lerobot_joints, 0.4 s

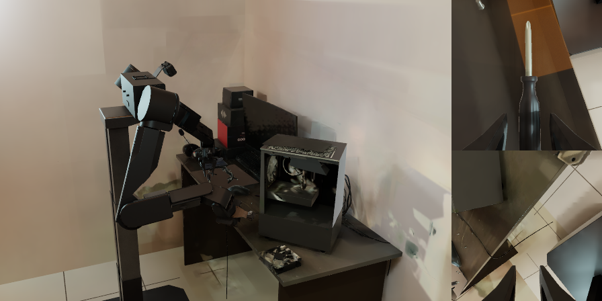R joints 20 13 -12 -116 -57 -41 63, 260 -279 135, 49 32 -81, -62 -52 -58, 20. L joints 48 -34 -83 20 -41 -42 64, 404 420 31, -13 -46 -88, -97 25 1, 36. Camera -334 -1645 967, 35 87 -34, 93 -37 0
{"right_j1.pos": 20.3, "right_j2.pos": 12.9, "right_j3.pos": -12.1, "right_j4.pos": -116.1, "right_j5.pos": -57.3, "right_j6.pos": -40.7, "right_j7.pos": 63.2, "right_grip.pos": 20, "left_j1.pos": 47.8, "left_j2.pos": -34.3, "left_j3.pos": -82.6, "left_j4.pos": 20.3, "left_j5.pos": -41.3, "left_j6.pos": -41.8, "left_j7.pos": 63.6, "left_grip.pos": 36}

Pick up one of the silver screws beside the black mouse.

{"right_j1.pos": 17.8, "right_j2.pos": 11.9, "right_j3.pos": 8.5, "right_j4.pos": -114.0, "right_j5.pos": -43.9, "right_j6.pos": -27.9, "right_j7.pos": 55.7, "right_grip.pos": 20, "left_j1.pos": 47.3, "left_j2.pos": -45.1, "left_j3.pos": -72.9, "left_j4.pos": 42.0, "left_j5.pos": -27.4, "left_j6.pos": -53.7, "left_j7.pos": 55.8, "left_grip.pos": 36}
